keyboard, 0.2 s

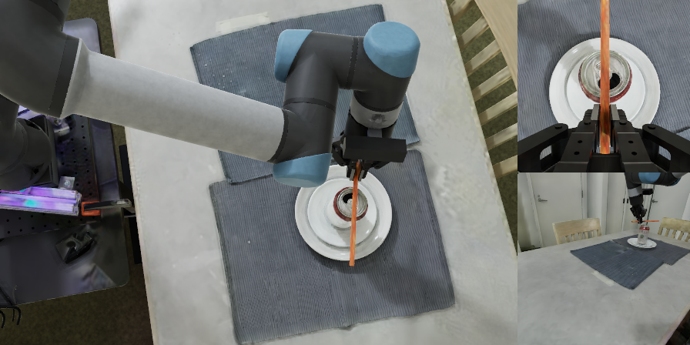R 176 957 215, -3 91 -40, -100 1 8, 8. Camera 1132, 0 98 22, 100 0 0

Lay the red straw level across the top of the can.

> x7
